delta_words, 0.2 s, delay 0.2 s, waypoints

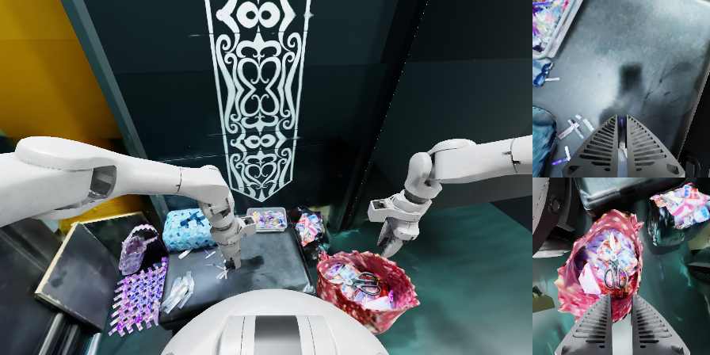R 394 630 413, 0 100 0, 13 0 99, 33. L -107 738 420, 7 100 3, 50 -1 -87, 11. Base. Camera 972, 0 62 78, 100 0 0

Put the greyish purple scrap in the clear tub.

R left 1 away 1 tipaway 0 open 2 L right 2 up 5 away 4 tipaway 3 tipright 5 close 1 B500500501
